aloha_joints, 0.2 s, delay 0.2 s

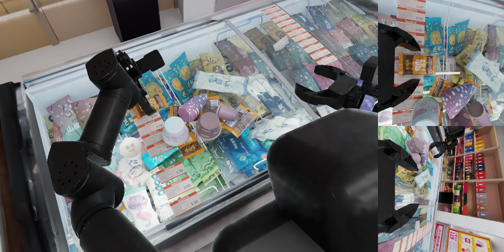R joints 23 -8 -46 -161 -25 63 38, 373 -329 171, 93 26 -26, 27 -96 0, 94. L joints -74 20 -69 -61 -3 36 -79, 594 87 10, 0 -31 -95, -100 0 0, 84. Camera 55 204 757, 46 -23 -86, -45 -89 0
[-1.300, 0.355, -1.208, -1.072, -0.060, 0.626, -1.387, 0.89, 0.394, -0.143, -0.808, -2.806, -0.444, 1.095, 0.660, 1.00]

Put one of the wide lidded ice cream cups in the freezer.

[-1.320, 0.391, -1.219, -1.186, -0.071, 0.695, -1.428, 0.99, 0.394, -0.143, -0.808, -2.806, -0.444, 1.095, 0.660, 1.00]
